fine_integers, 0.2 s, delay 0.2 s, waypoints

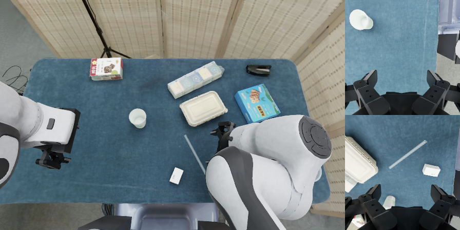R 363 -151 224, 10 32 -94, -98 16 -5, 85. L 338 255 306, 0 0 -100, -100 1 0, 85. Camera 244 -36 821, 35 2 -94, 6 -100 0
36276,-15128,22388,-18432,21578,2569,8494,33770,25520,30630,-22097,22271,8,8491

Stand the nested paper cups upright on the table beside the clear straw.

38244,-11307,19383,-17000,21085,3373,8494,33770,25520,30630,-22097,22271,8,8491
